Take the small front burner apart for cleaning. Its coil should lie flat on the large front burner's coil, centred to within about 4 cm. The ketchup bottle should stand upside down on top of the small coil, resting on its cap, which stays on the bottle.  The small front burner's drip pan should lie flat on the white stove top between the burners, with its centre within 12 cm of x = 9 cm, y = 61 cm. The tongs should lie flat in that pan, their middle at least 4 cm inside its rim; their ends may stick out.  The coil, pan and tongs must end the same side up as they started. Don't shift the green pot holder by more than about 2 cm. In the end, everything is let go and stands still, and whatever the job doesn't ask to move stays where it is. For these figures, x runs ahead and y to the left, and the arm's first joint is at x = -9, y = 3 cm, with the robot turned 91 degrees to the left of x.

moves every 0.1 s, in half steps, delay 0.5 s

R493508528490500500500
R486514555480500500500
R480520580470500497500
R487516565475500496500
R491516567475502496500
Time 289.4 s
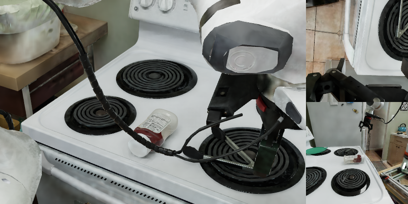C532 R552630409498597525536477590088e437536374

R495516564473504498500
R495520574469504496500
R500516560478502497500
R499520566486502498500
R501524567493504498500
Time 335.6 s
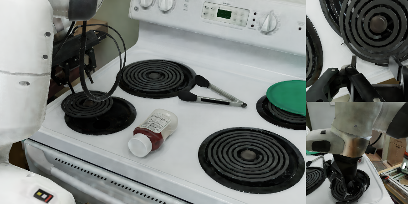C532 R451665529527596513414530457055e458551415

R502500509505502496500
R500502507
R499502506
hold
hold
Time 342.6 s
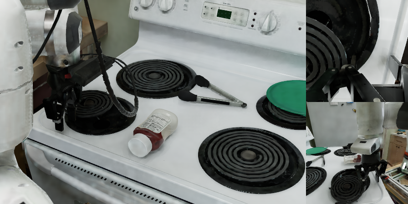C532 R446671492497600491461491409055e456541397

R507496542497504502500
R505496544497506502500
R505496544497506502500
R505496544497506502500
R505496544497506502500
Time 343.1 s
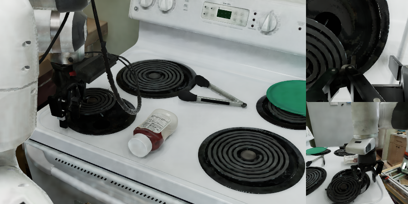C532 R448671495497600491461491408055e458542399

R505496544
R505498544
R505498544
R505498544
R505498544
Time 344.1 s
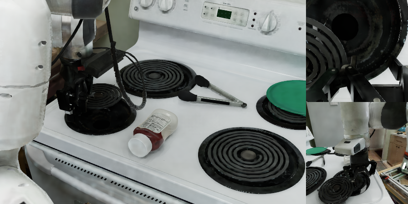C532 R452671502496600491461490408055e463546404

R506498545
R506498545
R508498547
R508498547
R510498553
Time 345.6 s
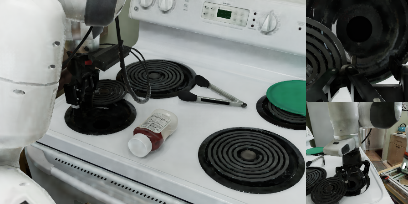C532 R455671507496599488461488409055e467549409

R503500548504506502500
R503500548504506502500
R502500549504506502500
R502500549504506502500
R503500548504506502500
R500500500500500500500
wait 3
R501498504503500500500
R504498509506498501500
R506498515
R507498520
R509498526
R511498532
R512498536
R514498542
R515498544
R516498545
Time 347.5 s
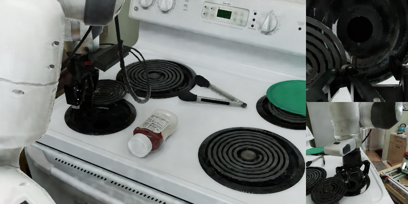C532 R455671507497599489463488408055e467549409

R510496530
R504496515
R502490509
R500484503
R500476510509514496500
R498466517513528490500
R494462529516542485500
R493458538521548482500
R492464546522548479500
R492470553522550476500
R492478559520550477500
R491482564522550479500
R491482572523550480500
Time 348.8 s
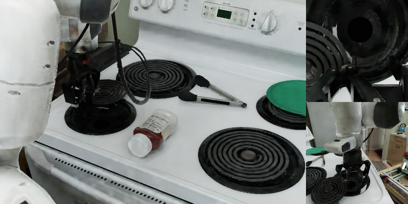C532 R455670508498600492455492411055e465548407

R491484577523550480500
R489486578522548483500
R489492576519544486500
R492494569516538488500
R496494555511528492500
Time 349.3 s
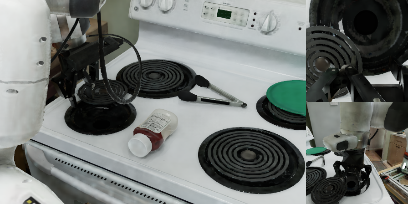C532 R454667515512599503430511429055e461547408

R499494548508524491500
R500490543507524492500
R500490543506524491500
R498488541506524491500
R497490542507524490500
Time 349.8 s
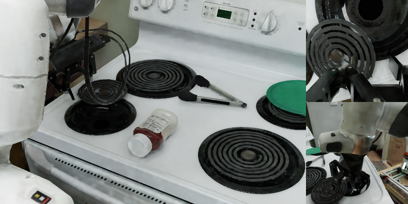C532 R452666523523597511417526450055e458549412

R498490537506522491500
R498492531504516492500
R500492527502512493500
R502490523501510494500
R503490520501508494500
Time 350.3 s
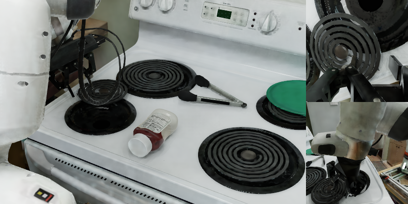C532 R452666527528595512413530460055e458551415

R503490520499508496500
R500490520500506497500
R499494516
R500498510
hold
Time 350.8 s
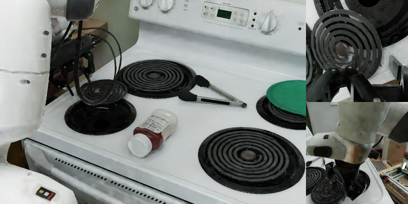C532 R452666529530595512412533465055e457552417

hold
hold
R499498496
R499498496
R499498496
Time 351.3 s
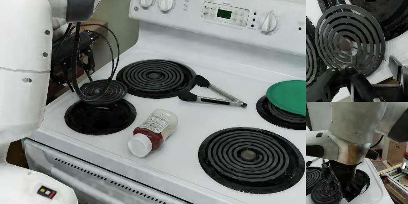C532 R452665532532594511411534468055e456553418

R499498496
R499498496
R499498496
R499498496
R502506486500496500500
R504512475500492500500
R503518478500492500500
R502518483503492500500
R504516492504494502500
R503514498504496502500
R504512499
R504512502
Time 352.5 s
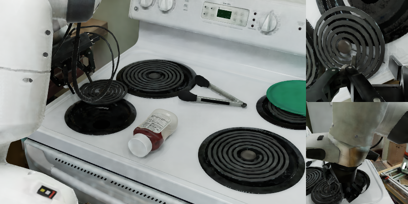C532 R452667531532594511412534467055e456553419

R502510503
R501510504505498504500
R504508509505498504500
R510506513505500504500
R510506513
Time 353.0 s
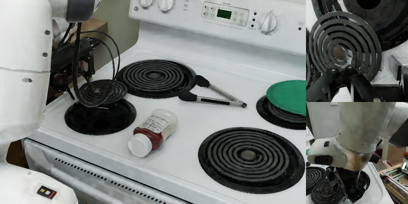C532 R452669529533594510413535465055e456553418

R512506513
R514506515
R516506518
R519506518
R514508519
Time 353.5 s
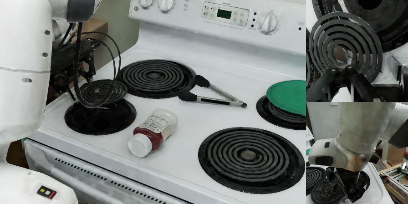C532 R453670529533594511413535465055e457553418

R510508517504496505500
R510508517504496505500
R510508517504496505500
R510508517504496505500
R510508517504496505500
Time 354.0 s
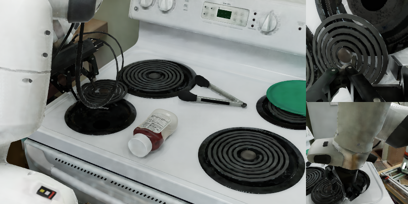C532 R455670529533594511413535466055e457553418

R510506517
R510506517
R510506517
R510506517
R510506517
R510506517
R510506517
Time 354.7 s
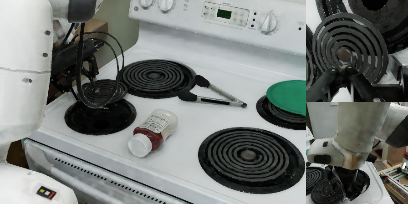C532 R454670529533594511413535465055e457553418

R502502513
R494498509
R493498510
R491498512
R491498514
R491500514
R492502516
R498502514
R504502515504500502500
R509500516
R513500518
R513500518
R513500518
R513500518
R513500518
R513500518
R513500518
R513500518
R513500518
R513500518
R513500518
R513500518
R513500518
R513500518
R524500515504502505500
R534500512502502506500
R541498514500502510500
R546498515500502513500
R548496517500502510500
R548494517499502506500
R545486516505502494500
R542478516508502484500
R538468514512502473500
R532460513517502462500
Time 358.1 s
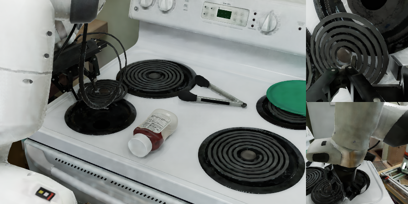C532 R455670529529595511412531464055e458553418

R530454510520504457493
R526448508522504456493
R526446508522506453490
R529442508523506450500
R528444507524506449493
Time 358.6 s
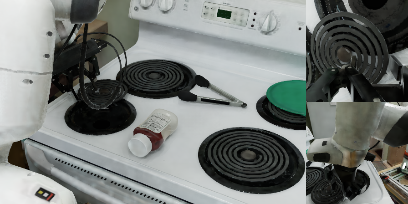C532 R454670529532594512413534463055e458553418

R528444507526506448500
R529450506524506449494
R534460502521506452500
R536472501519508456495
R537480502519508458500
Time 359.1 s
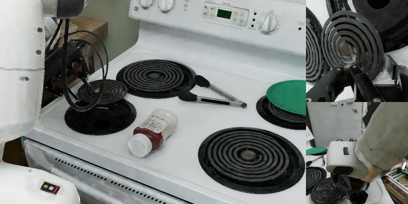C532 R452668529552582522425557467044e452552418

R535488504513508470500
R528490504508506481500
R524490505504506489500
R519486506504504492500
R514484505504504495500
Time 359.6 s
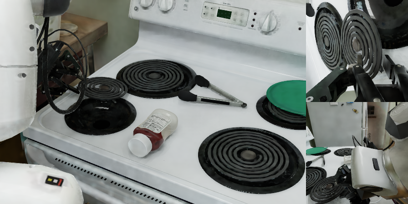C532 R453663530571563531442578475037e446553419

R508486504504504495500
R505486504504504495500
R505486504504504495500
R505486504504504495500
R504488502504504495500
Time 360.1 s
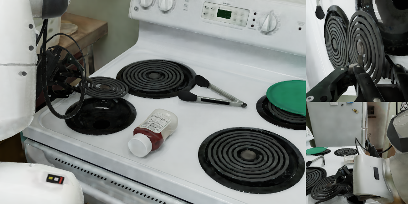C532 R456664530576556532448583478036e445554421

R503492500
hold
hold
hold
hold
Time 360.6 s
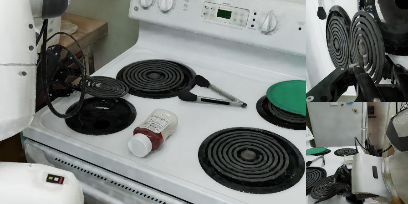C532 R457663530577555532449584479036e445554421

hold
hold
hold
hold
R500500500498500501465
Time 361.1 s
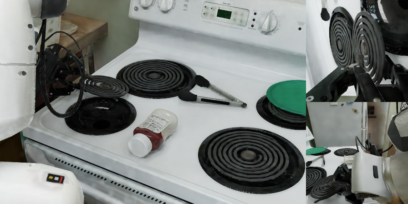C532 R457662530578553532450585481036e444555421

R500500500498500501465
R501490502498500501467
R504478502497500502478
R508470501498498504485
R510468500496498505487
R508470497495498506489
R504470492493498508492
R502454493493498508492
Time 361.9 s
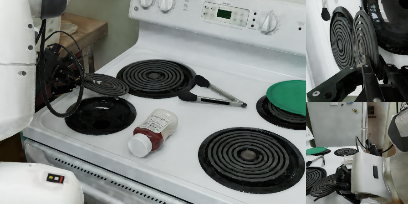C532 R457661531579553532451585481015e444555421

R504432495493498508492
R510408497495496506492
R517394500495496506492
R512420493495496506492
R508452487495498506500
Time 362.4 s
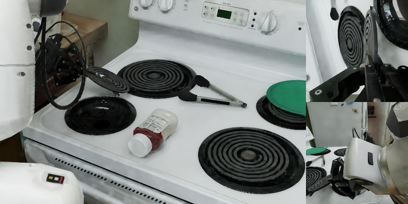C532 R460655532580551532452586483008e444553419

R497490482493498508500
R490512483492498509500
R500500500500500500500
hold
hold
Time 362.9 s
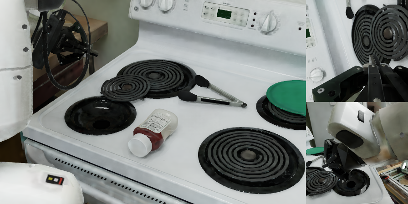C532 R464639535580550532452586483000e445549414

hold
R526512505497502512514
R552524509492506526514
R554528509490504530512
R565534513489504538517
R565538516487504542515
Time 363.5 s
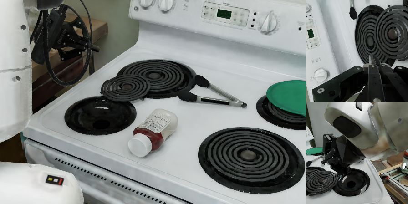C532 R464637535580550532452586483000e446548412

R548532514489504538513
R552534516489504538518
R554540519488504544515
R543538520490502537512
R554540525490502540513
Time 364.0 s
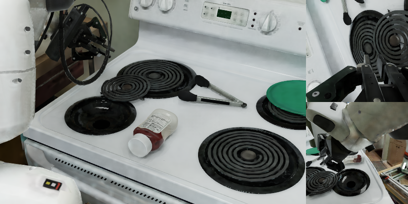C532 R475641535574561527441579482022e450548412

R558544527491502542510
R548540527492502539511
R554542529492502539500
R556546531493504540500
R548544531493502538500
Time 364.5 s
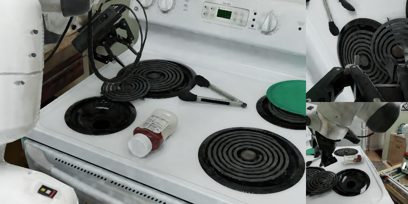C532 R487646536560578518425563480045e457550413

R555546534494504539500
R552544533493504538500
R548540531492504536500
R535530526493502530500
R515532524496500521500
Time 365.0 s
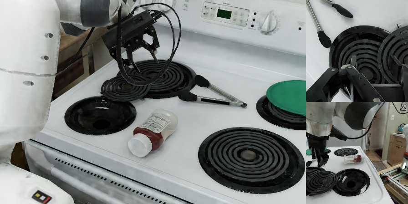C532 R500653537542590509412543480055e465555417

R497532520498498514500
R486528515499498508500
R483524510500498507500
R489518508
R492512509
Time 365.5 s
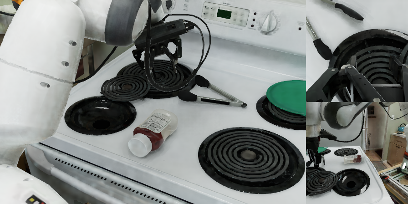C532 R511661539525597504405526482055e475563423

R494512509
R496514511
R496514511
R497514512
R497512512
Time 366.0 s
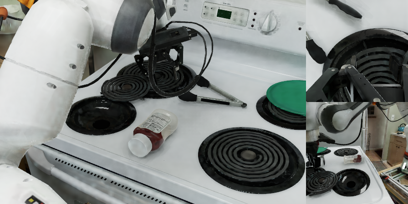C532 R511666540522597503404522481055e477566425

R498512514
R498510514
R498510514
R498506514
R498504514
